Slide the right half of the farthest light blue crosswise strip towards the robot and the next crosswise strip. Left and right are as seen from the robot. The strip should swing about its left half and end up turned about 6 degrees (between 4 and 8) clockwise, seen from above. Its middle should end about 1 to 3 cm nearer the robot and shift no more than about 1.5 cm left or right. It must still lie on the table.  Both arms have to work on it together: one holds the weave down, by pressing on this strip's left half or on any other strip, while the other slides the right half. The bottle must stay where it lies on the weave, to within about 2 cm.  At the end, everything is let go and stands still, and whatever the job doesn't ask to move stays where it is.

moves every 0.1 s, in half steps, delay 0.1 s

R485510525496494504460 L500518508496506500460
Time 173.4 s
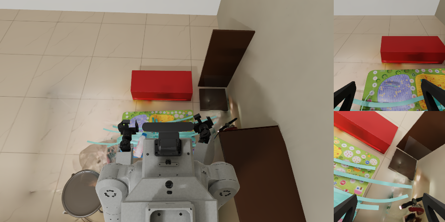C562 R564806396500560580586460531089e537802252 L438806394497534594600502502089e446798235

R467516548494486508460 L499532514492512498460
R462516566497484512460e568526562 L497540520490514501460
R473502552500488508460e571520544 L495524516492508500460
R477510547494486504461 L495524514492510500461
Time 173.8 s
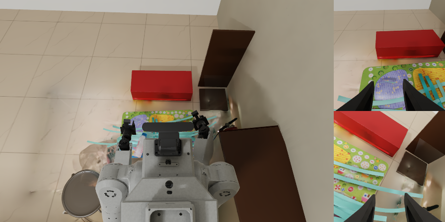C562 R558811402491563577587467537039e540804258 L439812396504538592600501495039e442799237

R475520554490486505477 L497532514490512501476
R462522564488486507500 L497540516488514501500
R469504550494488504500 L495528514490510501500
R471508546492488504500 L497526514490510503500
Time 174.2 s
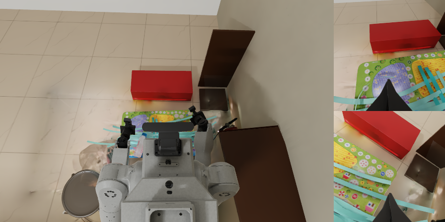C562 R552815413480568571584474548000e549807271 L439820398512546588599501486000e435800242

R469520548488488505500 L499532514488512503500
R465532558484488505500 L499540514486514503500
R473510548490490503500 L495526512490508503500
R473512546490490501500 L497526512490510503500
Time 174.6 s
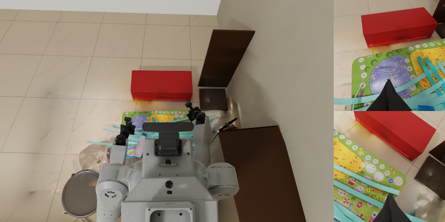C562 R545821422472573562580482557000e552808283 L439827400518554582597502478000e428800247

R469524548486490501500 L501534510488514503500
R467540552482490499500e497492578 L501542510484514503500
R475518544490492499500e486492561 L491526511490508503500
R472516542490494499500 L493524512490510503500
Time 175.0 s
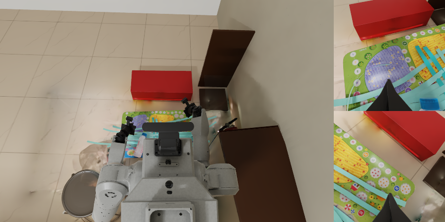C562 R540828429469579552577489563000e554807295 L440835401524561576595501469000e422800251

R464532538484492499500 L498534508486512505500
R462548540480490495500 L499542510484514507500
R476528533488492497500e485486553 L495526510490510505500
R486530527488496495500e479486543 L493526510490510505500
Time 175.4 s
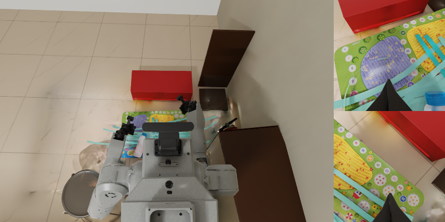C562 R532835437467586540573496569000e552804307 L440843402528569567592500461000e414800258

R479548517486498493500 L496534508486512507500
R464564508482496493500 L496540508485514509500
R470544506486496495500 L493524510490508507500
R490532497494498496500 L493516510494506506500
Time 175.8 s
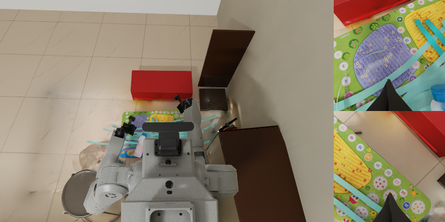C562 R529846439471591530571500570000e549802314 L440851403531576557588500453000e408799264

R498524492e481502489 L498518504492508504500e475492525
R501528484e479504479 L502520502492508502500e475492525
R497530480 L494512506494504504500
R491528479 L492506508496502504500
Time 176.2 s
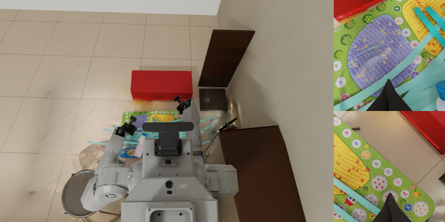C562 R530850439473592529572499570000e546802315 L440855403531580551586500448000e404797268

R493518486 L498504508498504502500
R497512490 L502506504498504500500
R498512492 L500506502496502502500
R495514490 L498506504
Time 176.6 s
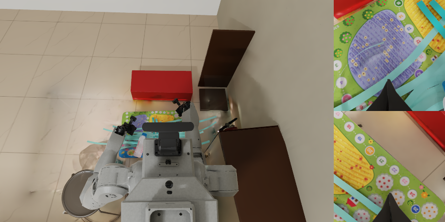C562 R528854436473592528571500570000e545802312 L439857403530582549584501446000e402797271

R495516488 L500504506498504500500
R496510492 L500502504e489496511
R498506494 L498498504
L500494506
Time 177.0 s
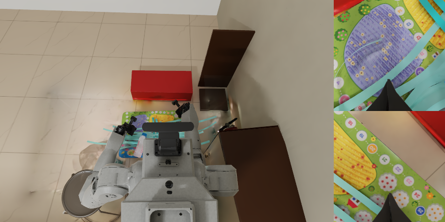C562 R528856435472592528571500570000e544803311 L439859403531583546583500445000e401796272

L502494506
L502494504
L500496504
hold
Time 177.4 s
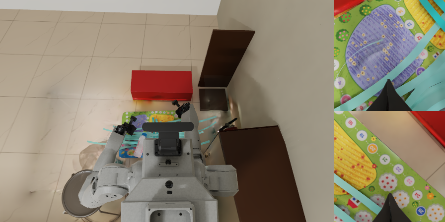C562 R528856434472592528571500571000e544803311 L438859403531583546583500445000e401796273

hold
hold
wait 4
R498524500 L500524506
R496548498 L501550510
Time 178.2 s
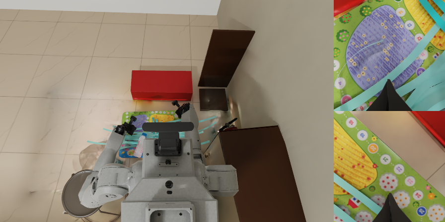C562 R527856434472592528571500571000e544803311 L438859403531583546583500445000e401796273

R497550490 L500552508
R495538486 L504540500
R497520490 L498526494
R499512490e515504491 L494518492
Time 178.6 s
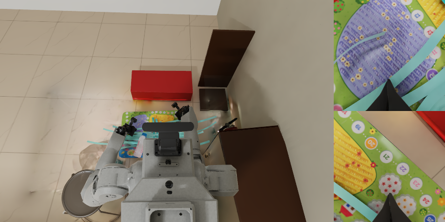C562 R528864433472592529571499571000e543803310 L438868404531583546584499445000e403797275

R503506476e521510477 L496510492
R510506461 L496508492
R515506449 L498506492
R511508447 L498504492
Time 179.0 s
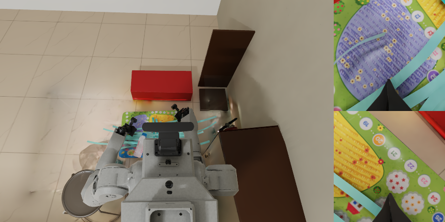C562 R527865429471591529570500571000e545804305 L438868405531583547583500445000e403797275

R508506461 L498504492
R506504472 L500506492
R505502476 L500506492
R505500478 L500504492
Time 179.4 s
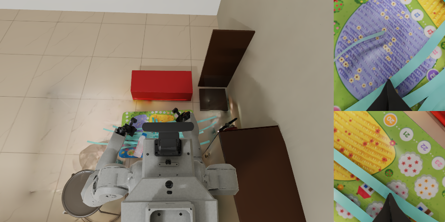C562 R528866421471591529571500571000e546806298 L438868404531583547583500445000e403797275

R505500486 L498504494
R503504490 L498498500
R504504496 L500492504
L500490504
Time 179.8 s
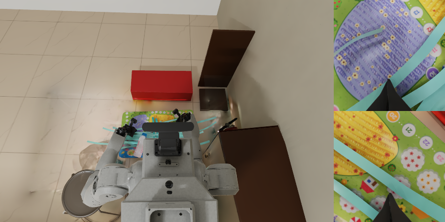C562 R529866419471591529571500570000e546806296 L438869403531583546583500445000e403797274

L500488504
L498488504
L498490504
L498490504
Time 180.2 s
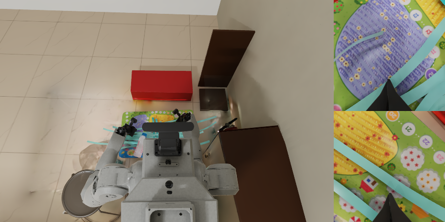C562 R529866419471591529571500570000e546806296 L438868404531583547583500445000e403797274

L498490504
L500490504
L498494502
L500496502e490496505
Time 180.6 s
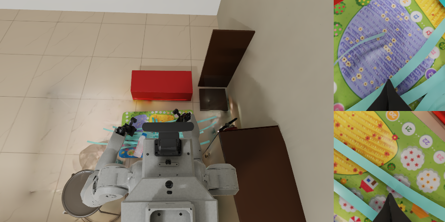C562 R529866419472591529571500570000e546806296 L438867404531583547583500445000e403797274

L500496502
L498494504
L502496502
hold
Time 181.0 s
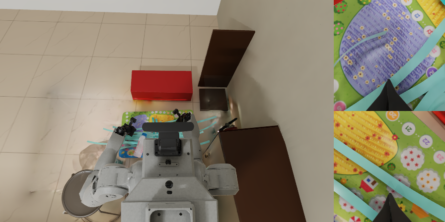C562 R529866419472592529571500570000e546806296 L437867404531583547583500445000e401796274

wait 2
R498484508
R499468518 L502500502
R503466546 L504500502
R508468572 L504498504
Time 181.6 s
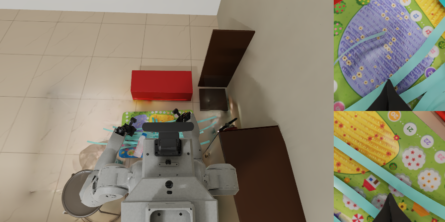C562 R528864420471592527571502571000e547806297 L438867404531583546583500445000e401796274

R507478558 L500498504
R501490550 L500498504
R497506542 L500500504
R498512540
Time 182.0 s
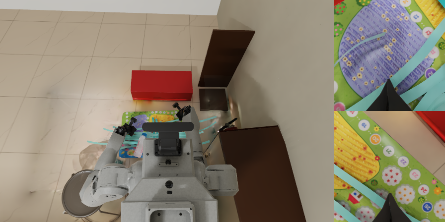C562 R529861431472592528571500571000e547804307 L438866404531583546583500445000e402797275

R496502532
R493502518 L500504500
R494510504 L500508498
R498518496 L500510498
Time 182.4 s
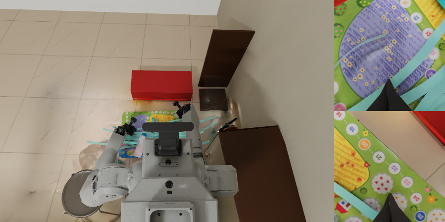C562 R530862436473592528571499571000e547803312 L438866404531583547583500445000e402797275

R500520492 L500512498
R498514494 L500510498
R496512492 L500508498
R495512490 L498510496
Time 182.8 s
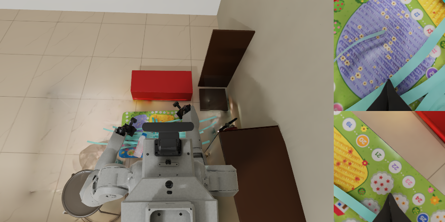C562 R530865435473592528571499571000e547803312 L438868404531583546583500445000e402797275

R497514488 L498516494
R497510490e512504491 L498514494
R498506496e512502495 L500508496e494496500
L500504496e492496502
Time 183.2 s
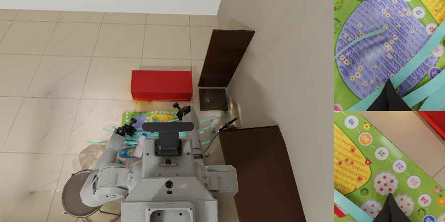C562 R529866434471592528571500571000e547803311 L437869404531583547584500445000e402797275

R504500500 L502506494
L498504496
L500504498
L500504498
L500504498
L498504498
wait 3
R503500484 L500502498
R506500466
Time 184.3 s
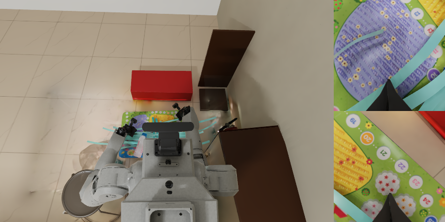C562 R529866433472592529571500571000e548804309 L438869404531582547583500445000e401796275

R507504451 L498500496
R505508448
R502506466
R500502472
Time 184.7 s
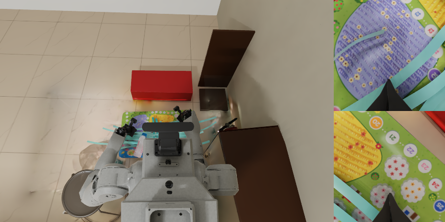C562 R531867426472591529571500570000e549805302 L438869404531582547583500445000e401796275

R498500472
R499496482
R499504478
R499502480 L500500498
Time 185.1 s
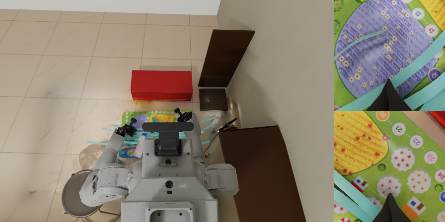C562 R531866422472591529571500570000e549806298 L438869404531582547583500445000e401796275

R497500486
R498502492 L500494502
L500490504
L500490504
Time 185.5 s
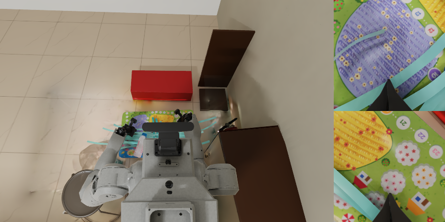C562 R532867420472592529571500570000e550807296 L438869404531583547583500445000e401796275

L500490504
L500490504
L500488506
L500488506
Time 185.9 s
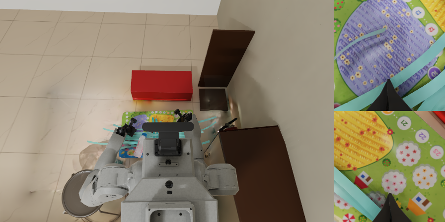C562 R531867419472592529571500570000e550807296 L437868404530583547583500445000e401796275

L502488504
L502490504
L500492506e490496505
L500496504e490496505
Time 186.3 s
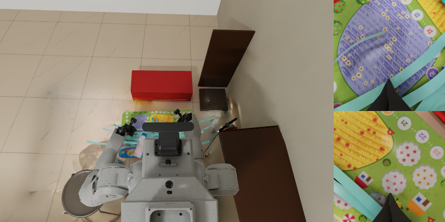C562 R531867419472592529571500570000e550807296 L438867404530583547583501445000e400796275

L498494506
L500496504
hold
hold
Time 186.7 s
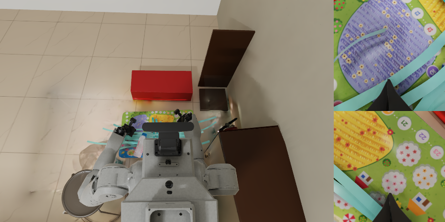C562 R531867419472592529571500570000e550807296 L437867403531583546583500445000e399795275

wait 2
R498482504 L502484504
R497464510 L502468506
R493434510506500506540 L498436504506500498540
R488414507511500509540 L494416498510500495540
R482408497513500509540 L485408489512500493540
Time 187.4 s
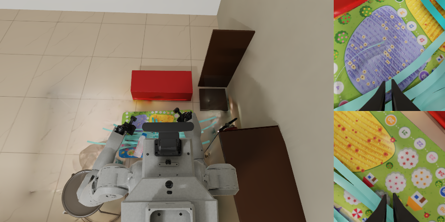C562 R530858420469590530570500571019e550807295 L438858405532581549583500445018e398794274

R479418487511502509540e480502471 L486422471510500493540
R487458485504502506540e481500477 L494462474506500496540
R490490493500500504534 L503496482500502498533
R498504498500500502517 L504510492498500498517
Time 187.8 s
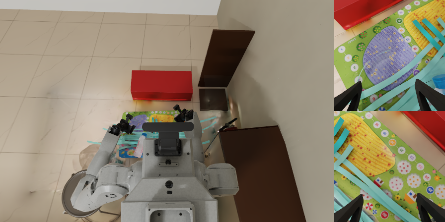C562 R527845419465587536571500571078e548807292 L436844402534577554584501445078e393791267

R502502500500500500506 L500504498498500500506
Le494496502
hold
hold
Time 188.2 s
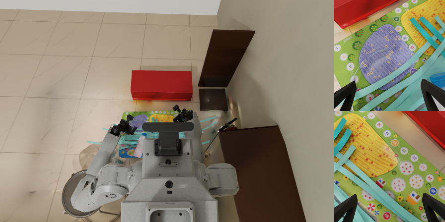C562 R526845419465587535570500571088e548807292 L437845401535577553583500445088e393791267

hold
hold
hold
hold
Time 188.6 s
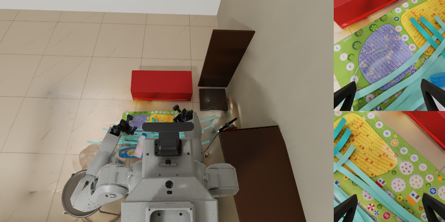C562 R526845419465587535570500571088e548807292 L437845402535577553583500445088e393791267

hold
hold
hold
hold
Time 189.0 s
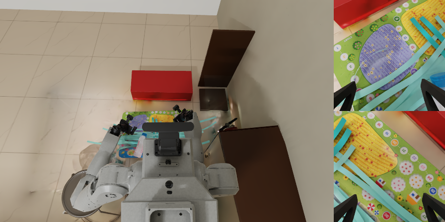C562 R526845419465587535570500571088e548807292 L436845402535577553583500445088e393791267

hold
hold
hold
hold
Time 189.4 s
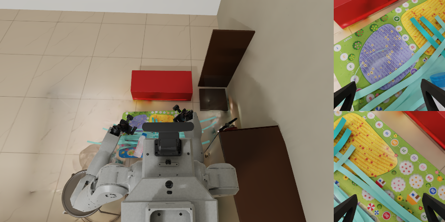C562 R526845419465587535570500571088e548807292 L436845402535577553583500445088e393791267

done
